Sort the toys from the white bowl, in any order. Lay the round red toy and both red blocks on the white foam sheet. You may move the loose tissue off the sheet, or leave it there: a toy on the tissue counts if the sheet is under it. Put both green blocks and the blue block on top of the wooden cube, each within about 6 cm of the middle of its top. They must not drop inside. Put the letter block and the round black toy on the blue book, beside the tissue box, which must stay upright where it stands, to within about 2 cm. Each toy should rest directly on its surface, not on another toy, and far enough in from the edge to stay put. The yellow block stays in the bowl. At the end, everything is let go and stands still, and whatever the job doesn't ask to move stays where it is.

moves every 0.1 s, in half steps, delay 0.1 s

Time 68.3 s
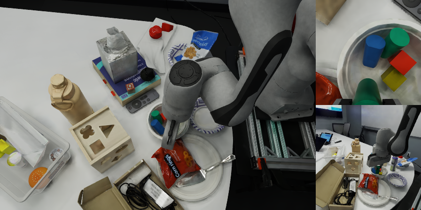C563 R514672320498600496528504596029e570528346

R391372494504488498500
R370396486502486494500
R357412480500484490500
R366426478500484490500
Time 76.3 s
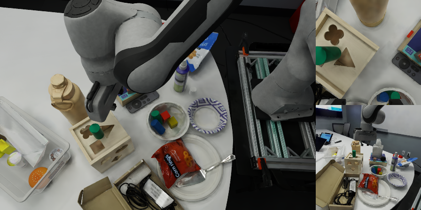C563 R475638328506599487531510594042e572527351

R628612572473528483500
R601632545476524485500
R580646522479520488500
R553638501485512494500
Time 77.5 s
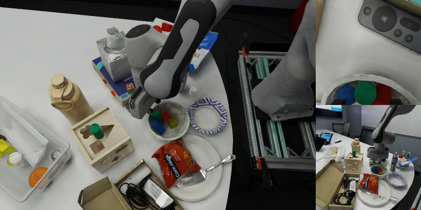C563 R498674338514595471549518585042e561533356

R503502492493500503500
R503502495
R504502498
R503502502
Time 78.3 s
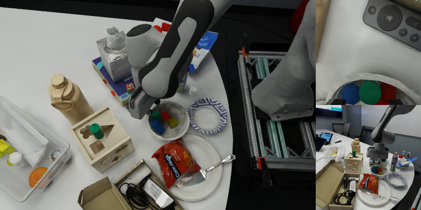C563 R497673337513594468549522584042e561533356

R504502501
hold
hold
hold
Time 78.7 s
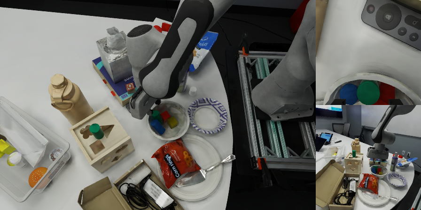C563 R498674337513594468549522584042e561533357

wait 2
R501510496500500500495
R502522494500500500495
R504532491
R504538488
R504540488
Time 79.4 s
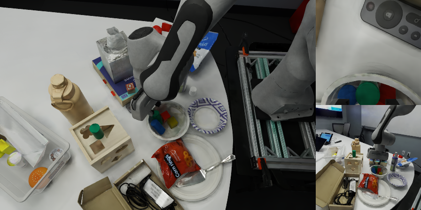C563 R498676337513594468549522584035e559534357

R501538488
R498532489
R495526489
R496520492
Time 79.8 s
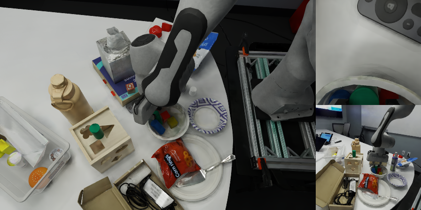C563 R499680335512594469549522584036e556537357

R499518494
R498518496
R500516497
R498516499
R498516499
R498516499
R498516499
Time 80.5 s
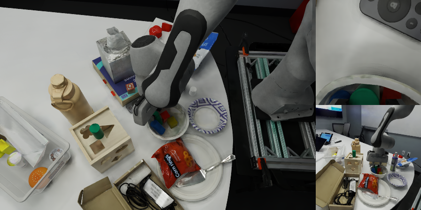C563 R499681335512594468549522584036e556537357

R498514499
R493504500
R487494501
R487488501
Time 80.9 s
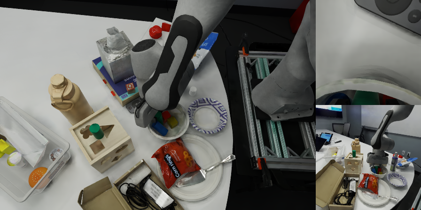C563 R500684334514594468549521584036e553539357

R493488500
R500490500
R503492500
R504492501
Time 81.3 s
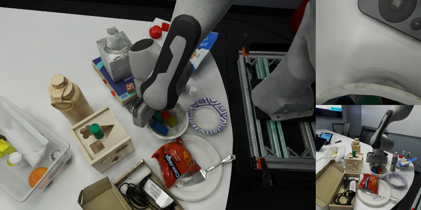C563 R499684334513594468549522584036e553539357

R504492501
R504492501
R504492501
R504494501
R507496500
R507498500
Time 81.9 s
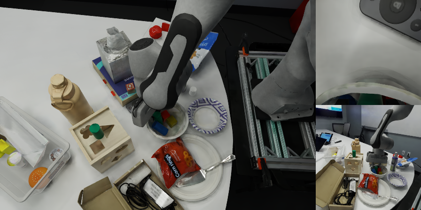C563 R498683334513594468549522584036e554539357

R507500500
R507500500
R504500501
hold
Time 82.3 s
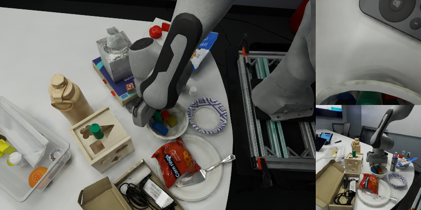C563 R499683334513594468549522584036e554538357

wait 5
R501504498
R502506497
R502506497
R501506496
R498506496502500501495
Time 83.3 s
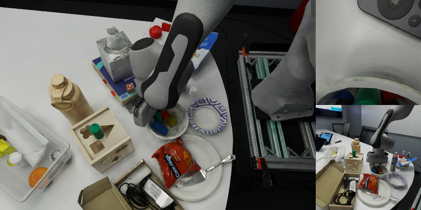C563 R500683334513594468549522584036e554538357

R498504496502500501495
R497504498502502501489
R498504499502502501489
R497504500500502500495
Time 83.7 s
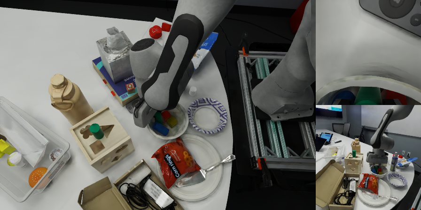C563 R500683334513594468549521584030e554538357

R499504502500500500489
R499504502500500500495
R499504502500500500495
R504490508501502498495
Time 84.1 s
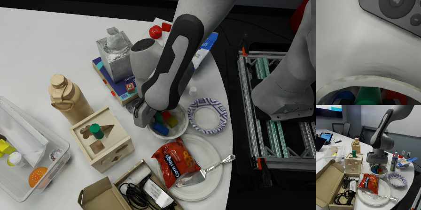C563 R500683334513594469549521584029e554538356

R511478515501502496505
R507456525
R502436531
R493398534
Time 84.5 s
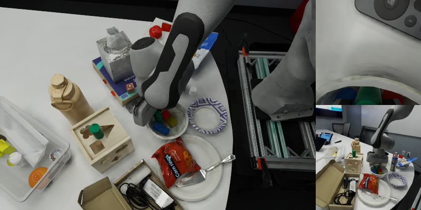C563 R500682335513594469551521584029e556537356

R484370536500496500500
R471348509505492503500
R461338479510488507500
R449348441515482510500
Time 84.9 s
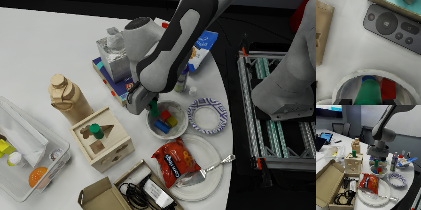C563 R496669338512594468551522583029e564531356

R437362413521478512500
R435386405520480510500
R436404408520482507500
R449432437513486502500
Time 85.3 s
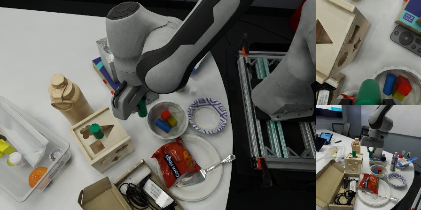C563 R486646326506597477542518589029e576525351

R459450461510490500500
R474472489508494499500
R485486504508494496500
R491494509506496495500
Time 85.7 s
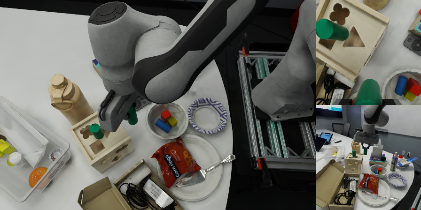C563 R481639318504598480538517591029e576525349

R494498508506496495500
R494498508505496496500
R494498508505496496500
R493498507505498496500
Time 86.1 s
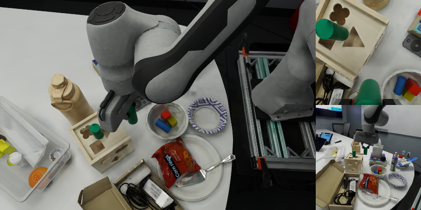C563 R481638318504598482538515591029e576525349

R493498507
R492500504
R496502502
hold
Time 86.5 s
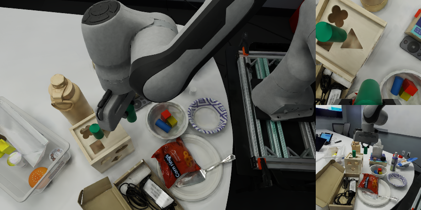C563 R480638319506598483537513592029e576525349

hold
hold
hold
hold
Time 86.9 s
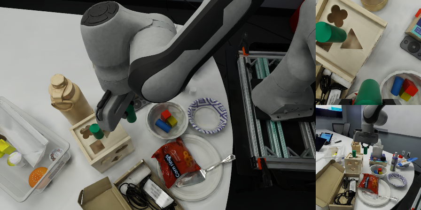C563 R480638319506598483537513592029e575525349

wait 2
R490488493500496500500
R480476486502492501500
R455468470506482502500
R434466455509472501500
R428500449507472500500
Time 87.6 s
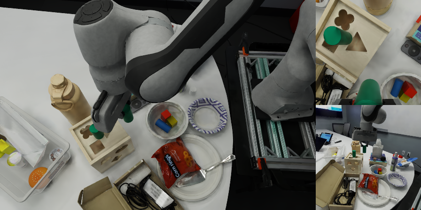C563 R477635317506599486532511594029e574526349

R431538446506476499500
R448578456502484497500
R466602466501490496500
R477592477
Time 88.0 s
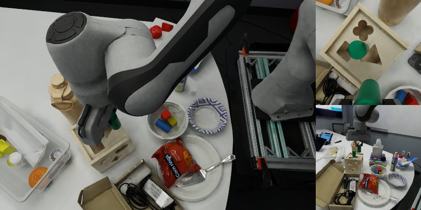C563 R469637311507599490522508597029e566530347

R484572484
R488538489
R491514491
R492500494
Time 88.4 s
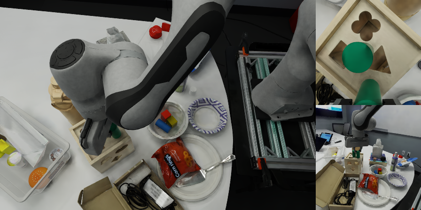C563 R468648309510599490521508598029e559535347

R495498494
R496500495
R498500496
R498510496
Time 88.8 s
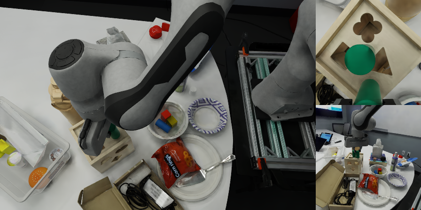C563 R467648309509599489520509598029e558535347

R500518497
R501522498
R502526501
R502524501
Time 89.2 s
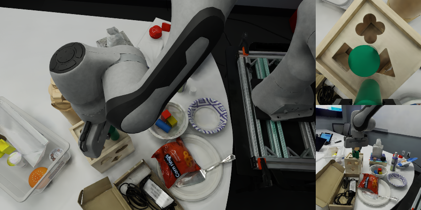C563 R467649308508599490520508598029e558535346

R500518503
R500512503
R502508501
R502506501
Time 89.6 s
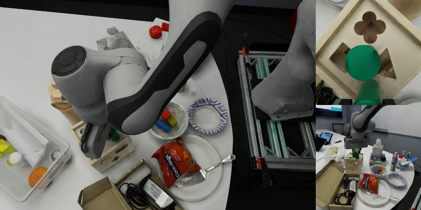C563 R467651308508599490520508598029e557536346

R502506501
R503506502
R503506502
R503506502
R503506502
R503506502
R503506502
R503506502
R503506502500500500520
R503506502500500500520
R503504502500500500514
R500496500
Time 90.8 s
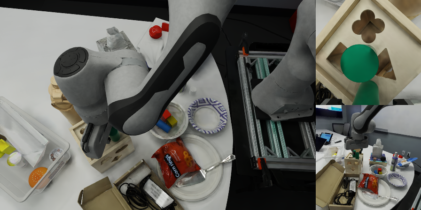C563 R467653308508599490520508598050e557537345

R497488498
R497486498
R500464500498500499500
R504444501498498496500
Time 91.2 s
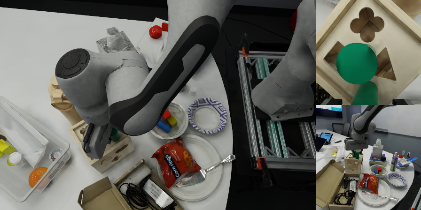C563 R467653308508599490520508598049e556537345

R521410512498496496500
R538384522498494496500
R577392543499474502523
R617412559498456506523
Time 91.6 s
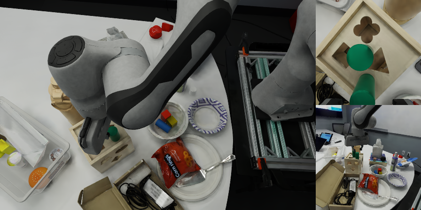C563 R468643310507599492518507598054e563532346

R654460570497434508512
R673500571499420509500
R663544564499412512500
R647574556500410510500
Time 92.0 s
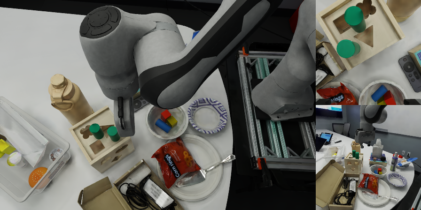C563 R482636318506600495490506599071e577524348

R621606544500410510500
R598628538501408508500
R571646531504414508500
R552660527505422503500
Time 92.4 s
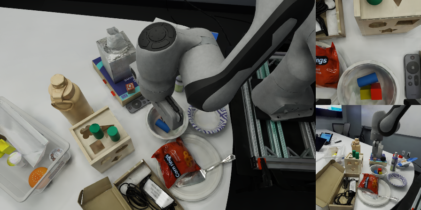C563 R502651326500600499441501581071e583522348

R530654516503448500500
R514646512500472497500
R500614507498488496500
R492586501
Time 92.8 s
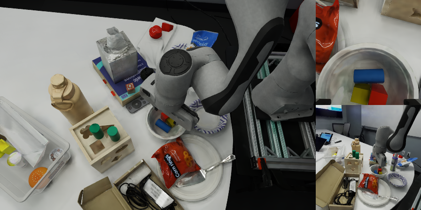C563 R508670329498600501422498563071e571527349

R485550497
R481524496
R484510498
R486504500
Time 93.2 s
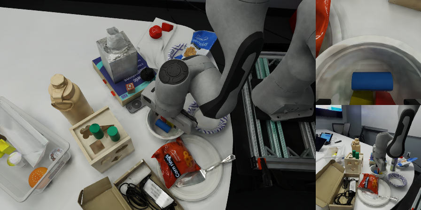C563 R509680329500600500421500561071e561533348

R489504502
R489506502
R492506501
R494506501
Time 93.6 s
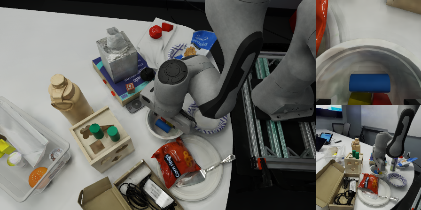C563 R508679329499600500421499561071e561533348

R497508500
R500506500
hold
hold
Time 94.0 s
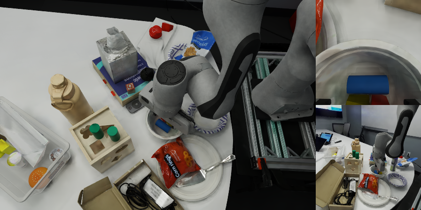C563 R507680329499600500421499562071e560534348

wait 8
R500510500
R497524500
R497536500
R496546499
